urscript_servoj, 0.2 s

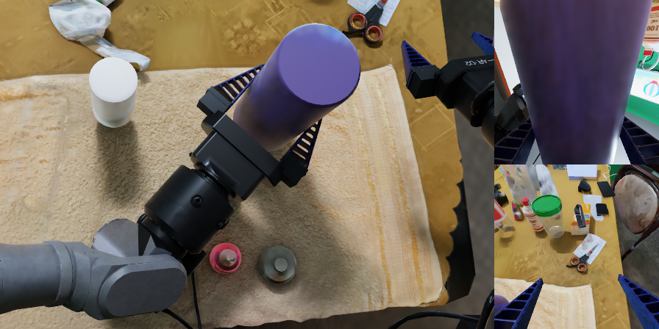R joints -12 -8 -6 -139 -15 88 -92, 439 -210 196, 81 15 -57, 17 -98 -1, 103. L joints -39 48 -89 -105 -90 54 137, 373 -9 160, 74 -67 3, 67 75 0, 93. Camera 152 206 862, 18 -21 -96, -4 -98 21
servoj([-0.2022, -0.1358, -0.1112, -2.4307, -0.2664, 1.5363, -1.6087]) # right
rq_move(0) # right
servoj([-0.6735, 0.8366, -1.5453, -1.8408, -1.5679, 0.9417, 2.3988]) # left
rq_move(26) # left

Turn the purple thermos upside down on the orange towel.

servoj([-0.6692, 0.8277, -1.5501, -1.8242, -1.5758, 0.9455, 2.3890]) # left
rq_move(126) # left
